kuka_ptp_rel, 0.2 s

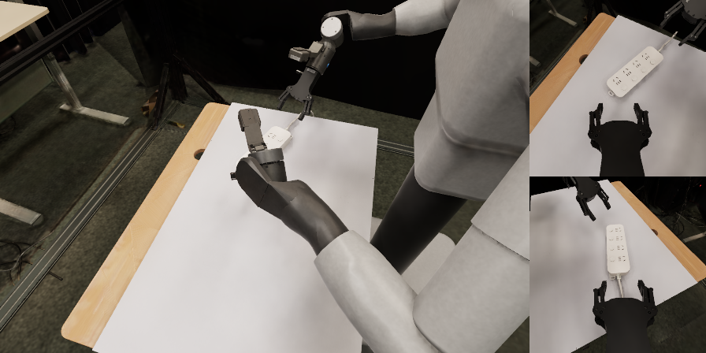R joints 0 53 -18 -91 19 9 54, 379 -223 87, 30 71 -64, 92 -39 0, 72. L joints -20 36 43 -101 -19 46 -29, 416 43 90, 32 -57 -76, -87 -49 0, 72. Camera 244 521 693, 18 -61 -77, -96 -28 0

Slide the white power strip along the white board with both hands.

R: PTP_REL {A1 1.48, A2 -0.60, A3 -1.16, A4 1.69, A5 -0.80, A6 -1.48, A7 1.52}
L: PTP_REL {A1 -0.93, A2 -0.31, A3 1.15, A4 1.26, A5 0.62, A6 -0.75, A7 -0.91}
